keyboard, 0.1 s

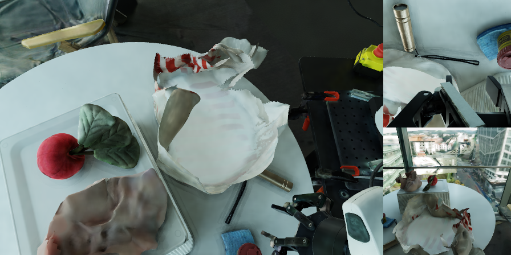R 154 492 53, -41 85 34, -46 13 -88, 49. Camera 621, 0 89 46, 100 0 0

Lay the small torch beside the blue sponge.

> d11 f1 w19 k3 e1 l2 x6
